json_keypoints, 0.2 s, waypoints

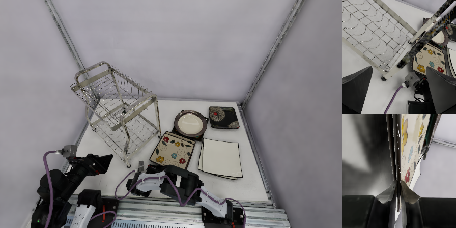R 207 -25 34, 85 -34 -40, 38 -12 92, 6. L 159 258 245, 96 -22 -19, -12 -89 45, 90. Camera -99 -57 874, 64 3 -77, 6 -100 1
{"right": {"points": [105.0, 15.8, 82.2, 202.2, -23.2, 22.1, 212.2, -26.2, 45.9]}, "left": {"points": [43.9, 284.2, 267.9, 152.5, 209.3, 269.9, 165.2, 306.8, 221.0]}}

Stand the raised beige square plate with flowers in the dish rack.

{"right": {"points": [81.5, -4.1, 110.4, 188.2, -38.2, 66.1, 193.7, -39.9, 85.2]}, "left": {"points": [49.1, 273.4, 340.3, 147.2, 197.2, 355.5, 170.5, 252.6, 318.6]}}
